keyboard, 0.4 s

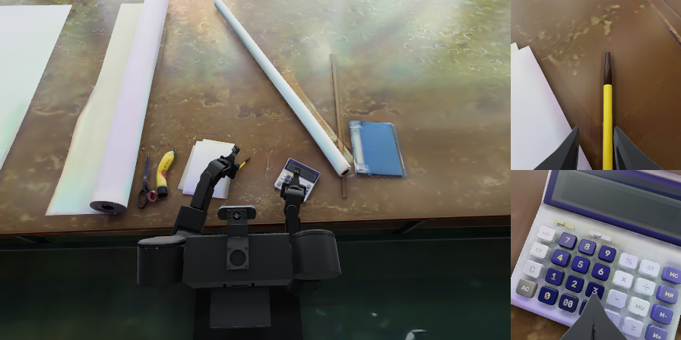R 176 1174 543, 12 80 59, 98 0 -20, 0. L -85 1179 658, 39 76 51, 79 0 -61, 29. Camera 1213, 1 88 48, 100 -1 0

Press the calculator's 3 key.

L> f1
